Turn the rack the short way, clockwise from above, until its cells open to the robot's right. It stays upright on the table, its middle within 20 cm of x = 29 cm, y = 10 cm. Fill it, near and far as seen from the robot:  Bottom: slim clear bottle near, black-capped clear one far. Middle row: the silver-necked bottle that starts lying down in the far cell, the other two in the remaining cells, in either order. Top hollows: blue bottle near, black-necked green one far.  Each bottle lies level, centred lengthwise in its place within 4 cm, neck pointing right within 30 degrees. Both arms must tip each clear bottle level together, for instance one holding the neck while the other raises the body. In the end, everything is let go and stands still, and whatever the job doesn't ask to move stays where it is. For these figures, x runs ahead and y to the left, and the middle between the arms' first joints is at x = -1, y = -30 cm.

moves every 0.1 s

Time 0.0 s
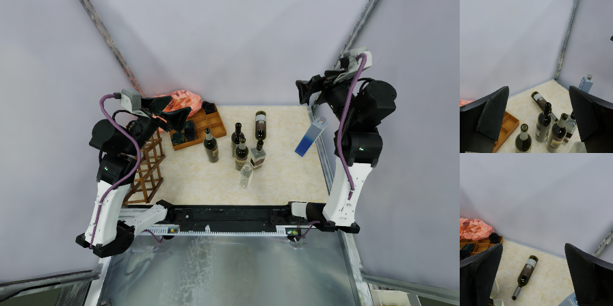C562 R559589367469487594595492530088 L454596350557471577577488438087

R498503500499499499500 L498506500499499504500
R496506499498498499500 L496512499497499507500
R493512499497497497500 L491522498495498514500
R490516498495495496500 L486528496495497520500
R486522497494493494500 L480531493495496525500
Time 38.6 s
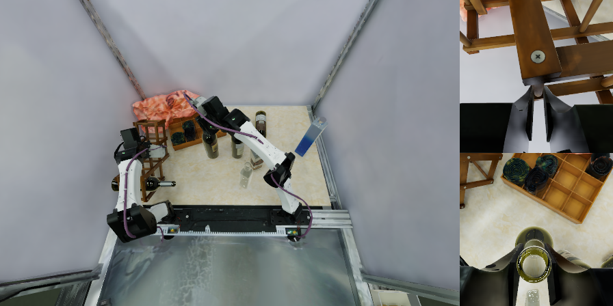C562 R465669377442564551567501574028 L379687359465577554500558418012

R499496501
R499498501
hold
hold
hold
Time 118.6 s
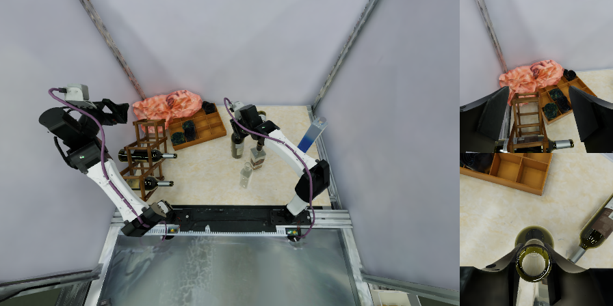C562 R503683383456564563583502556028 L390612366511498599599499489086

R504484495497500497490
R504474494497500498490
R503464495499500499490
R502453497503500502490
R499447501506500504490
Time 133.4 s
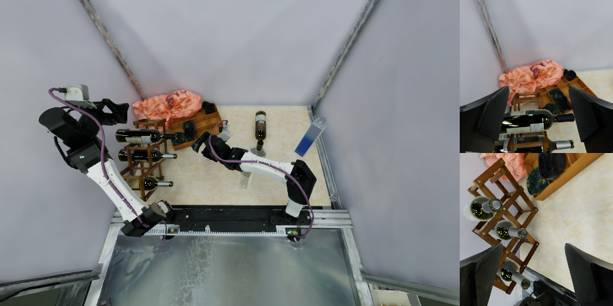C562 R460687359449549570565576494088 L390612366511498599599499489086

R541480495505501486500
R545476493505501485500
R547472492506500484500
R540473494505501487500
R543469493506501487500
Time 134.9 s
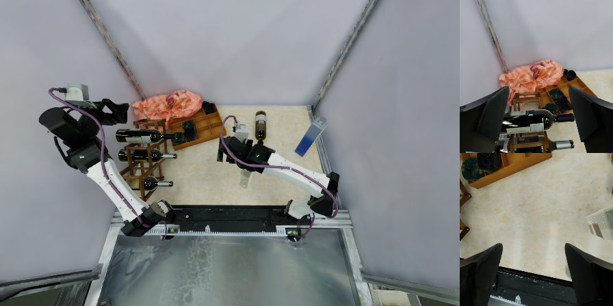C562 R495677347476565572596528506088 L390612366511498599599499489086

R537481487505501489500
R537481487505501490500
R535482488505501491500
R533483488506501491500
R526483491505501494500
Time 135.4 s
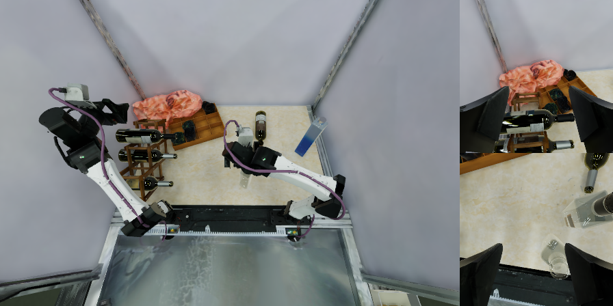C562 R505675341485567573599511510088 L390612366511498599599499489086

R524484492505502495500
R522484494505502497500
R520485493505501497500
R519484494505501499500
R519485495505502499500
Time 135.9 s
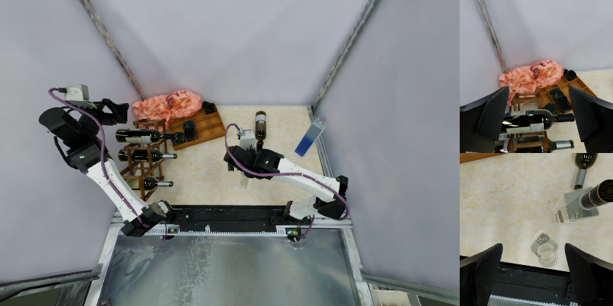C562 R509674338488567573599504512088 L390612366511498599599499489086

R518486495505502499500
R517488494504501498500
R514488495504501499500
R513488498504502501500
R511488500504503502500
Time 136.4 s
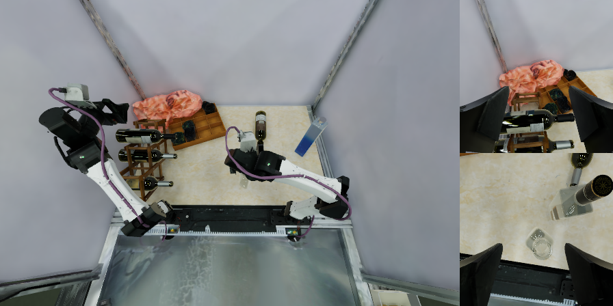C562 R511674336489567574599500515088 L390612366511498599599499489086

R511488501504503503500
R510488501504503503500
R510488501504503503500
R509490501503503502500
R506494501502502501500
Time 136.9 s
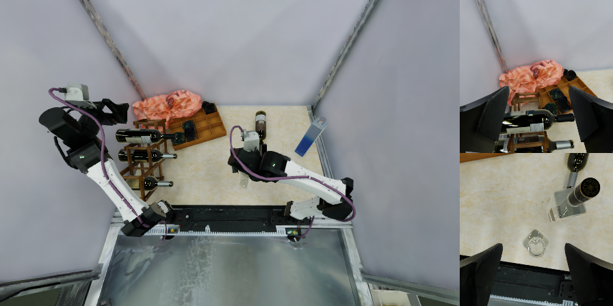C562 R513671336489564576599501513088 L390612366511498599599499489086

R501498501
hold
R498500501
R497500500
R497500500
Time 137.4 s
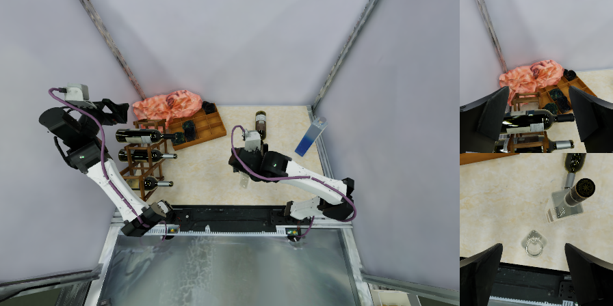C562 R514670336490564576599501512088 L390612366511498599599499489086

R498500500
R498502500
R499503500
R499503500
R499503500
R498509500500500500500 L505504499
R497515500500501501500 L510509497500499500500
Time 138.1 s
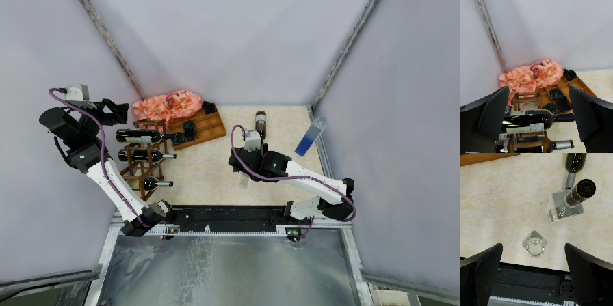C562 R514671336490564576599501512088 L390613366511498599599499489086

R497524500500502502500 L521517495500497500500
R496529501501502503500 L532519491501496502500
R496519501502502505500 L526509491503496503500
R497514501502502506500 L522508490504495504500
R498511501503502507500 L518511492504493503500
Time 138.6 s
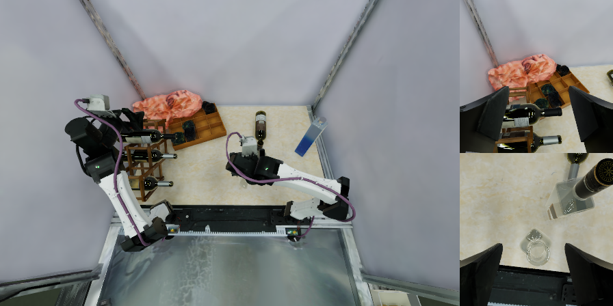C562 R513681336493565575599499511088 L402621364511499599599498489086

R500512501503502506500 L516518495502493502500
R502513500502502504500 L523519493502496502500
R502510500502502503500 L521515492503495502500
R502508500502501502500 L522515492503496502500
R503505500 L524516491503497502500
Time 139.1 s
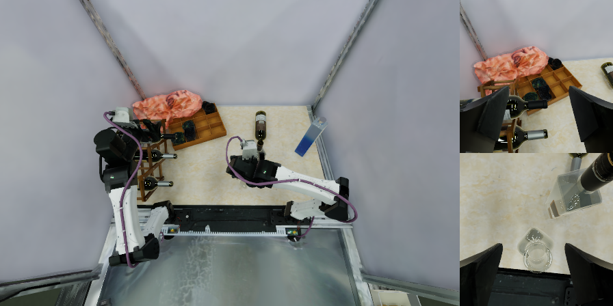C562 R513687335494565575600499509088 L415632361513501599599498487086

R502501500502501503500 L522516491504496501500
R502498501502501503500 L521516492504496501500
R502497501502501503460 L522516492504497500500
R502497501502501503460 L521515492505497500500
R502497501502501503460 L521514492505497499500
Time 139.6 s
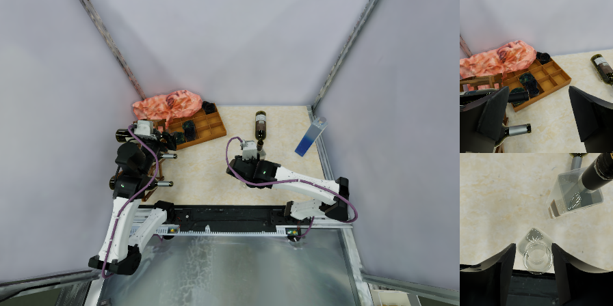C562 R513687335493565576600500509047 L429642356519500598598499481086

R502498500502501503460 L522515491505498498500
R502499500501500502460 L522513491504498497500
R500500500500500501463 L522513491504498497500
R499500501500500500463 L523513490504498496500
R499500501500500500463 L524514489504499495500
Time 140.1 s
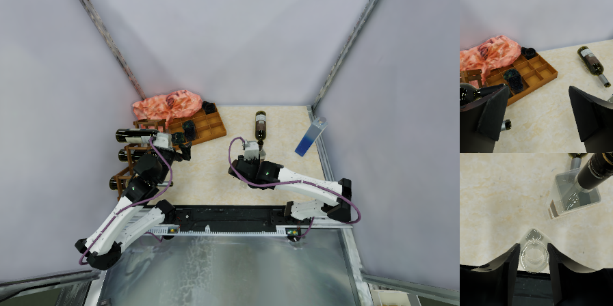C562 R514687335492564576600502509037 L443652351527499596596499473086

L524515489503499494500
L513506493503497494500
L514505493503497494500
L517506491503498493500
L526514488502500493500
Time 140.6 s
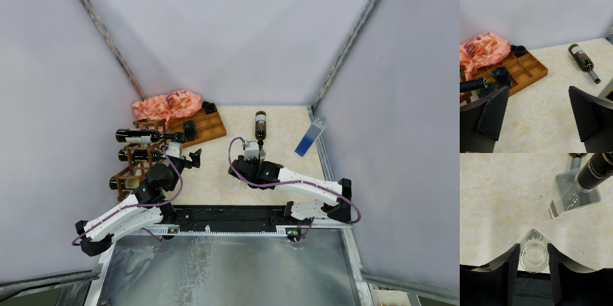C562 R514687335492564576600502509037 L453659346530497595595497469086

L521512490501500494500
L519511491500499494500
R500499502501500499490 L520511490500499493500
R501499502 L528516486500501493500
R501499502 L523513489499501495500
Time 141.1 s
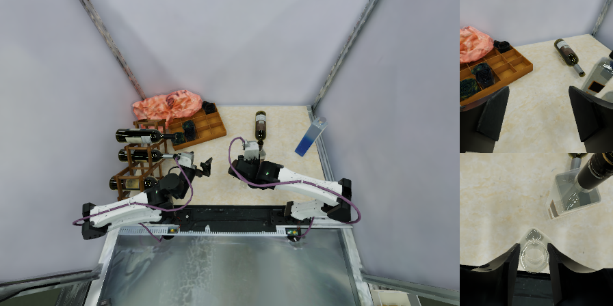C562 R514687335492564576600502509037 L464666340536497593593495463086

R501493502 L522514489499500495500
R501488502502499499490 L522512488499500493500
R501482502503498499490 L528517483499502493500
R501482503503499499490 L522512486499502494500
R502475502502498500490 L522513487499501495500
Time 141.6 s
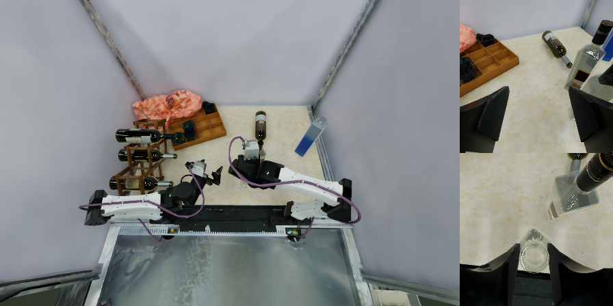C562 R514685335492564577600501509037 L474674334541498591591495459086

R502472501502497500490 L523513486499500494500
R503469500501496499490 L529516481499502493500
R503475499501497499490 L522513486499501494500
R502477499500497499490 L522515487499501495500
R501479499499497498490 L522513486500501494500
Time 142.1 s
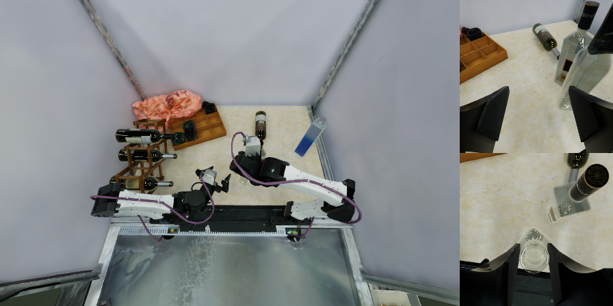C562 R514678336490562577599502511037 L483682329544499590590495456086

R500476499499496498490 L529516481500503494500
R499479499499497500490 L523516485500502496500
R499482499499497500490 L521515487500502497500
R500486500498498500490 L523513488500502496500
R498486500498498500490 L527518486501503498500
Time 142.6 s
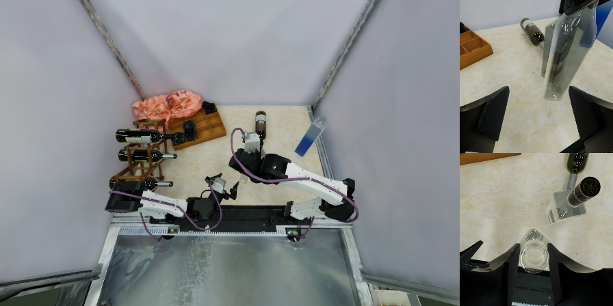C562 R513672336489563577599501514037 L493691323548498588588494452086

R498488500 L522514489
R500490500 L520508492501501498500
R501492500 L518502495501501496500
R502493500 L520504495501501498500
R501493500 L520504495
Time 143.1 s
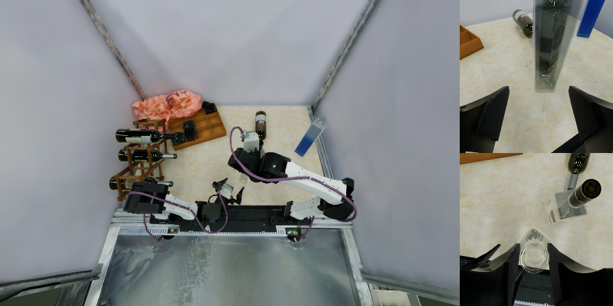C562 R513671336488563576599501515037 L499699320550499587587497450086

R501492500 L519500495501501499500
R501493500 L515495495
R500496500 L512496496
L511497497501501499500
L512500498502501500500
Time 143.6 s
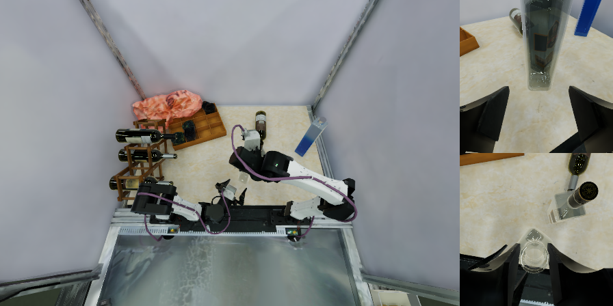C562 R513669336487564576599502515037 L502701319550499586586497450086

L513501499
L513501499502501501500
L512498499
L510495499
L508494499
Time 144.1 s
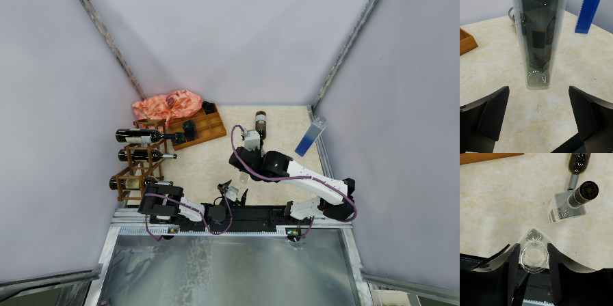C562 R513670336487564576599502515037 L504704319550499586586499450086

L507494499
L507494499
L507494499
L506495499
L504498500
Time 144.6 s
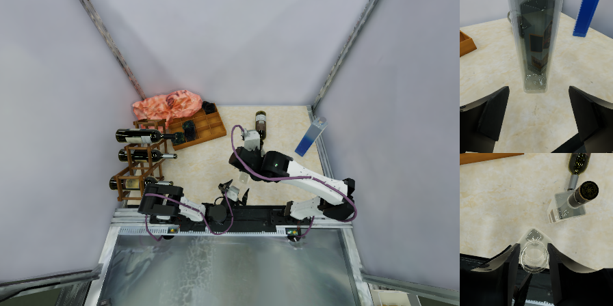C562 R513670336487564576599502515037 L505702319550498586586498450086

L502501500
hold
hold
hold
hold
L505500507
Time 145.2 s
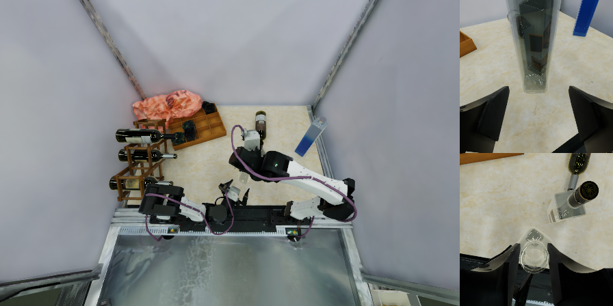C562 R513670336487564576599502515037 L505702319551498586586499449086

L510500514500501500500
L516501523500502501500
L518503531
L518503534500502502500
L519504533500503502500
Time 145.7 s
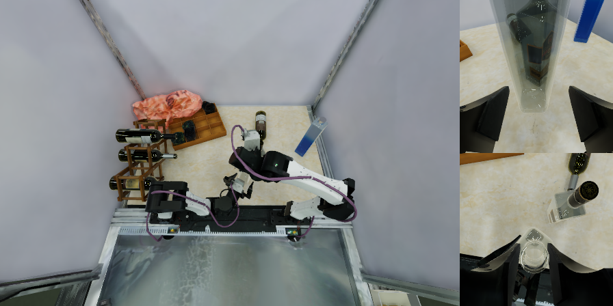C562 R513670336487564576599502515037 L511701329550497586586498450086

L515503529500502502500
L512503525500501502500
L507503514
L503503507
L500503502499501502462
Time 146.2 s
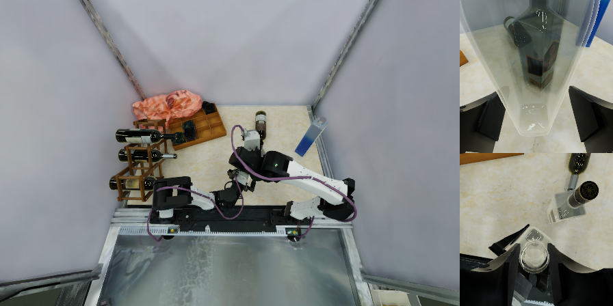C562 R513670336487564576599502515037 L515702336551497586586498449081

L499503502499500501462
L499502502500500501472
R500500500500500500469 L499500502500500500493
R500500500500500500469 L499500502500500500493
R500500500500500500469 L499500502500500499493
R492498501500501508490 L494508500499501507490
